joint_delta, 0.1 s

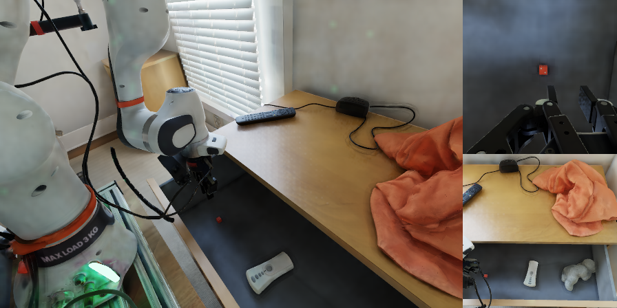R joints 22 33 -3 -159 -3 188 23, 293 101 -105, -7 -3 -100, 2 100 -4, 31. Camera 123 -396 432, 40 68 -61, 79 -60 -16

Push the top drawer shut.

R587298518481543225569499
